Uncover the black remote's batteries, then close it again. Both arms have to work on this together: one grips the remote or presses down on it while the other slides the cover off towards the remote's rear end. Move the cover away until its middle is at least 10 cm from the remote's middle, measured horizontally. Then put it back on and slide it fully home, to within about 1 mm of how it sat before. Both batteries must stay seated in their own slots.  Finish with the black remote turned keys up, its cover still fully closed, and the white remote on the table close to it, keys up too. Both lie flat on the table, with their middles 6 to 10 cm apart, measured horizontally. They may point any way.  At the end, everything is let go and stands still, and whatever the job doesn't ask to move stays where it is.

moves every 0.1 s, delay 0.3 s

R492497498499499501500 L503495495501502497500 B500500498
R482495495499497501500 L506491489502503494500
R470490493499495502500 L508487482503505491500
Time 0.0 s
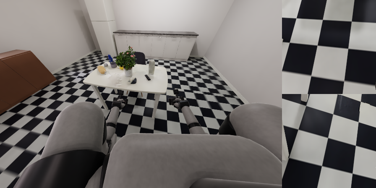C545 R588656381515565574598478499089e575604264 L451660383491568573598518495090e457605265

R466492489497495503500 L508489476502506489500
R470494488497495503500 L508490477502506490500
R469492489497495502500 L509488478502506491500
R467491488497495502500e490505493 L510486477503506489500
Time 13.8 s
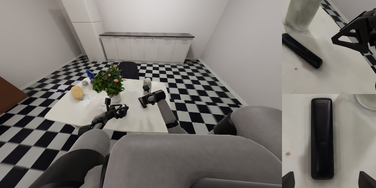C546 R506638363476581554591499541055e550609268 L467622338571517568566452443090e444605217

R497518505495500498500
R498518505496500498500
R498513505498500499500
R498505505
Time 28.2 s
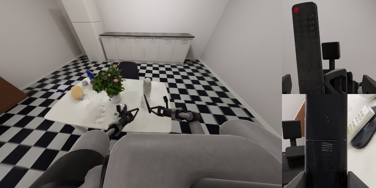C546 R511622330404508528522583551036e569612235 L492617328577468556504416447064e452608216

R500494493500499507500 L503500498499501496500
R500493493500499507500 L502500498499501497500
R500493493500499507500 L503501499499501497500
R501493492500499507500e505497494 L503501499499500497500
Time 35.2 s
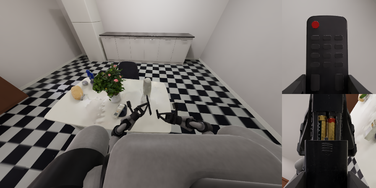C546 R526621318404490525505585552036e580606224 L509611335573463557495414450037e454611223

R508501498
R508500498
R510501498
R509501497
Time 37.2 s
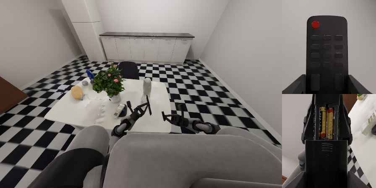C546 R533622316404489525504586552036e584604222 L509612335573463557495414450037e454611223

R479496508
R483498505
R485498504
R488498504
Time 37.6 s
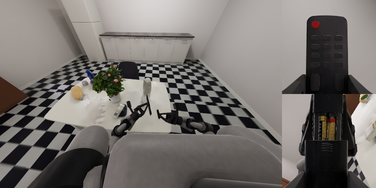C546 R524620319404488526503586551036e581606224 L509612335573463557495414450037e454611223

R491498502e503499505
R492499502e504499504
R491498501
R491498502
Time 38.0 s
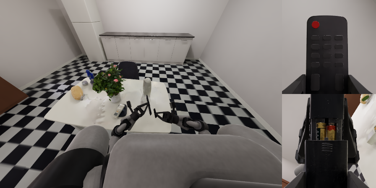C546 R519620320404489526504586551036e579607226 L509612335573463557495414450037e454611223

R491498502
R493498502
R496498502
R497499502
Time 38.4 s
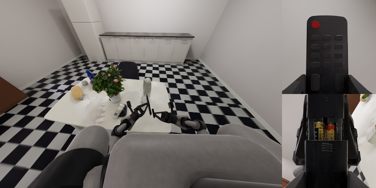C546 R516620320404489525503586550036e580607227 L509612335573463557495414450037e454611223

R498498502
R498499502
R498499502
R498499501
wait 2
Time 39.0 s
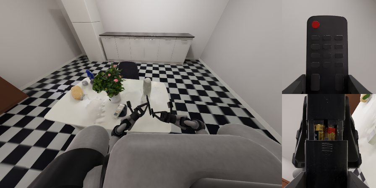C546 R515620321404489525503586551036e579608227 L509612335573463557495414450037e454611223

hold
R498500500
R495500499
R493499499
R492499500
R494499502
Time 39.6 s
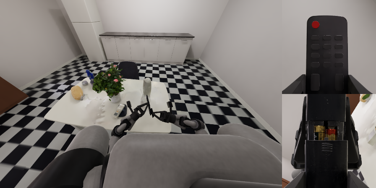C546 R514620321404489525504586551036e579608227 L509612335573463557495414450037e454611223

R496497505
R497496507
R498496506e505499508
R499498503e506498505
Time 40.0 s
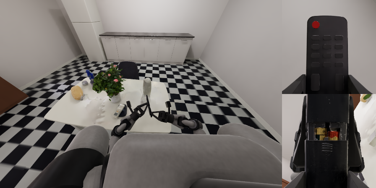C546 R512619322404489525504585552036e578608228 L508612335573463557496414450037e454611223

R500498504
R500497505
R500497505
R500497505 L502500498
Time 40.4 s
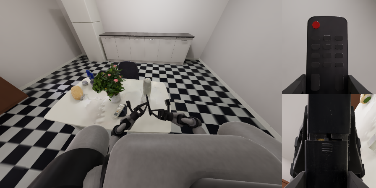C546 R511618323404490525504585552036e579608230 L508611336573463558496414449037e454611224

R500496506 L502500498
R500497505 L502501498
R500497504 L502501497
R500497504 L502501497
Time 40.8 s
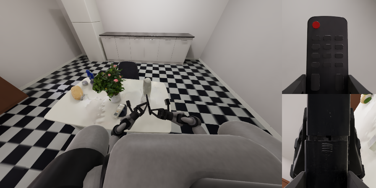C546 R511617324403490524504586552036e579608231 L508611336573463558497414449037e454611224

R501498504 L502502497
R501498503 L503502497
R501497503 L503501496
R501498503 L503501496
R501498503 L503501497
R501498503 L503501497
R501498503 L503501497
R501498503 L503502497
R501498503 L503502497
R501497503 L503501496
R501497504 L503501497
R501497504 L503501497
R500497505 L503501497
R500497505 L503501496
R500497504 L503501496
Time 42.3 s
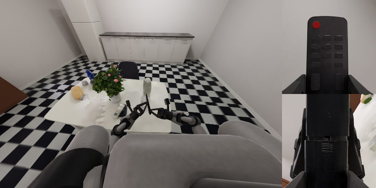C546 R511617325403490524504586551036e579609232 L507611337572463558497414449037e454611224

R501498503 L503502497
R501498503 L503502497
R500498502 L503502497
R501498503 L503502497
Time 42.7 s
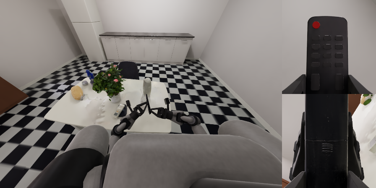C546 R510617325404490524504586551036e579609233 L508611337572462558496414449037e454611224

R501498503 L503501497
R500498502 L503502497
R501498503 L503502497
R501498503 L503501497
R501498502 L503501497
R501498502 L503502497
R501498503 L503502497
R501498503 L503501497
R501498503500501501537 L503502497
R500498503500501501537 L503502497
R500499500500500501525
R501502498499500500506 L498499501
R500502498 L498499501
R500501499
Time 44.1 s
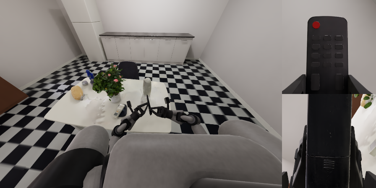C546 R511616327404489525504585552071e578609233 L509611335573463557495414450037e454611223

hold
R502501499
R503501498
R513502496 L499500501500500501490
R522503494 L499501501500500502490
R529504491 L498505504500501508490
R531504489 L497509508499501513490e482497510
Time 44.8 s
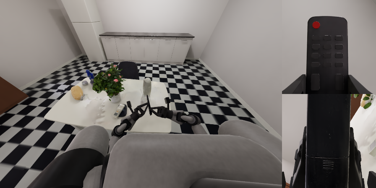C546 R512616327404489526504585552072e579608233 L509611335573463557495414450037e454611224

R534505488 L497509509499501516490e479496512
R534506489 L498508508499502516490
R528506491 L498507507499502513490
R522504492 L497509508499502514490
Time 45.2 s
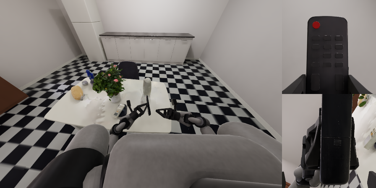C546 R524617324404489526505585552072e584606229 L508615337578472557505413451037e450610226

R520502493e512490495 L497511509498502517490
R513502496e510492497 L496512511498502520490
R504501497 L497511511499502520490
R500499498 L497511510499502520490
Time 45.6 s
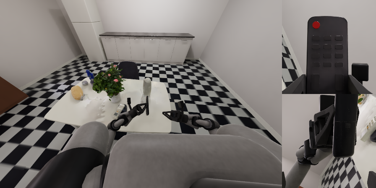C546 R536619320404489526504585552072e589602226 L507620340583493555524415453037e444609231

L497511510498503519490
L498511510498503519490
L497512511499502519490
L496514510498502519490
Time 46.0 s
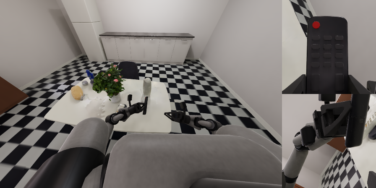C546 R537620320404490526505586551072e591601225 L505626345583518552545424453037e439607238

L495515510498502520490e487490525
L494514511498502520490e489490526
L494514511498502520490
L494514511498502520490
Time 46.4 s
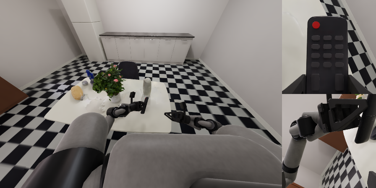C546 R537620320404489526504586551072e591601225 L504630348578537550561436453037e436605246

L495513511498502519490
L495512513498501519490
L496511513499501519490
L497510512499502519490
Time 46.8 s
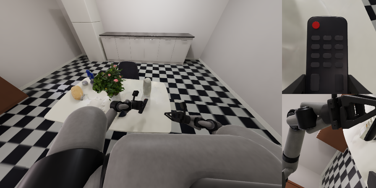C546 R537620320404489526504586551072e591601225 L501638352564562545576457452037e434602257

L496511512498502519490
L495510513499502519490e520501522
L496510513499502519490e523503520
L501513510498501515490
